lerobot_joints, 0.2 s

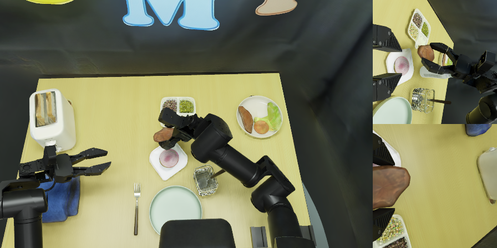R joints -51 -13 48 -99 0 77 54, 519 79 131, 21 53 -82, 95 -31 4, 73. L joints 8 43 29 -115 23 31 -82, 394 284 217, 34 -84 -42, -93 -38 0, 37. Camera 47 22 1205, 43 -3 -90, -4 -100 1
{"right_j1.pos": -50.9, "right_j2.pos": -12.7, "right_j3.pos": 48.4, "right_j4.pos": -99.4, "right_j5.pos": 0.2, "right_j6.pos": 77.3, "right_j7.pos": 53.6, "right_grip.pos": 68, "left_j1.pos": 8.5, "left_j2.pos": 43.2, "left_j3.pos": 28.7, "left_j4.pos": -115.4, "left_j5.pos": 22.6, "left_j6.pos": 30.9, "left_j7.pos": -82.1, "left_grip.pos": 35}

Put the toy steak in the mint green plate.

{"right_j1.pos": -49.0, "right_j2.pos": -16.0, "right_j3.pos": 50.7, "right_j4.pos": -106.0, "right_j5.pos": -0.6, "right_j6.pos": 77.4, "right_j7.pos": 55.6, "right_grip.pos": 42, "left_j1.pos": 8.5, "left_j2.pos": 43.2, "left_j3.pos": 28.7, "left_j4.pos": -115.4, "left_j5.pos": 22.6, "left_j6.pos": 30.9, "left_j7.pos": -82.1, "left_grip.pos": 35}
